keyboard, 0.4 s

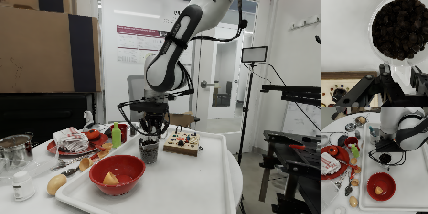R -20 264 624, 0 100 -1, -94 0 33, 25. Camera 336, 0 19 98, 100 -2 0

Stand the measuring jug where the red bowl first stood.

> d2 r35 s7 x25
